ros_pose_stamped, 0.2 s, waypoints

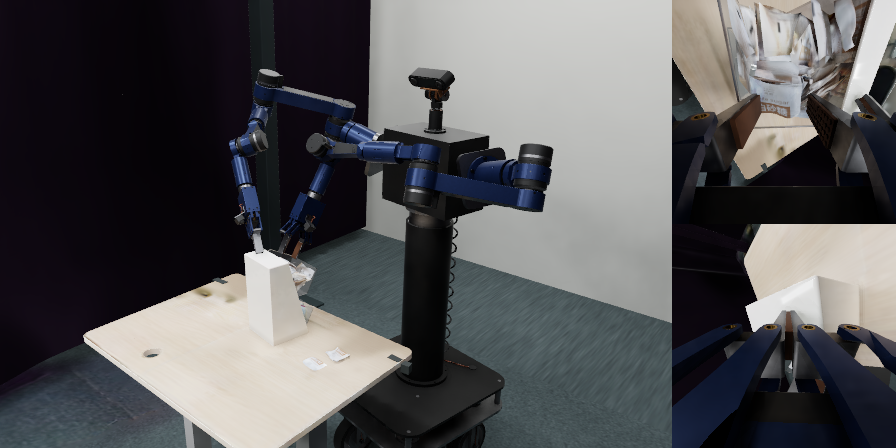R 556 -110 265, 17 62 -76, -19 -74 -65, 0. L 457 -104 227, 53 1 -85, 85 3 53, 48. Base. Camera 1344 1296 923, -57 -75 -34, -80 61 0
right_pose: {position: {x: 0.5562, y: -0.1097, z: 0.2651}, orientation: {x: -0.931, y: 0.121, z: -0.044, w: 0.341}}
right_gripper: {position: 0.0000}
left_pose: {position: {x: 0.4566, y: -0.1042, z: 0.2274}, orientation: {x: 0.667, y: 0.692, z: 0.196, w: 0.192}}
left_gripper: {position: 0.0481}
base: {forward: 0.0000, left: 0.0000, turn_left: 0.000}

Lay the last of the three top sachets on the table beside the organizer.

right_pose: {position: {x: 0.5561, y: -0.1096, z: 0.2651}, orientation: {x: -0.931, y: 0.121, z: -0.044, w: 0.341}}
left_pose: {position: {x: 0.4571, y: -0.1068, z: 0.2210}, orientation: {x: 0.667, y: 0.692, z: 0.196, w: 0.194}}
left_gripper: {position: 0.0476}
base: {forward: 0.0000, left: -0.0002, turn_left: 0.000}
